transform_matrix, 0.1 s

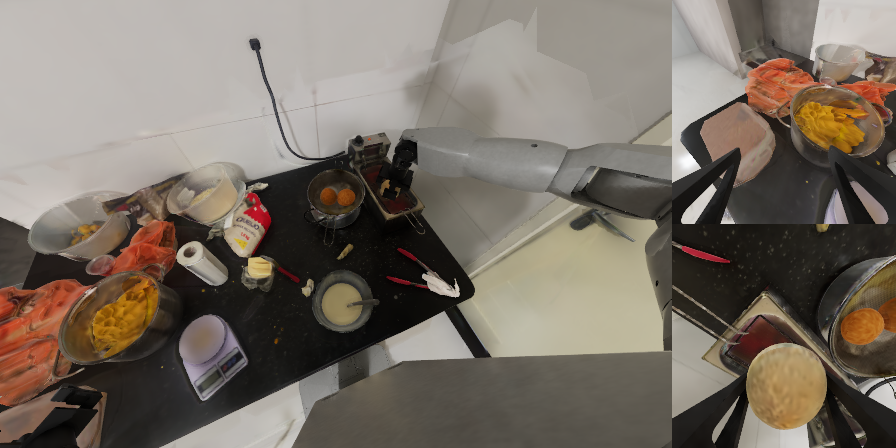R 618 -342 231, 11 -2 -99, 67 74 6, 69. L 292 588 285, 64 64 -42, 71 -71 0, 89. Base. Head -20 58. Camera 178 36 834, 51 -19 -84, -34 -94 0
right matrix: -0.739 0.665 0.107 0.618 0.668 0.744 -0.017 -0.342 -0.091 0.059 -0.994 0.231; gripper: 0.069
left matrix: 0.294 0.707 0.644 0.292 0.296 -0.707 0.642 0.588 0.909 0.002 -0.417 0.285; gripper: 0.089
base: 0.000 0.000 0.000
head: -0.348 1.004

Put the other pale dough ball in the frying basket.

right matrix: -0.727 0.680 0.099 0.632 0.681 0.732 -0.023 -0.394 -0.089 0.051 -0.995 0.220; gripper: 0.067
left matrix: 0.294 0.707 0.643 0.292 0.298 -0.707 0.641 0.588 0.908 0.003 -0.419 0.285
head: -0.348 1.006
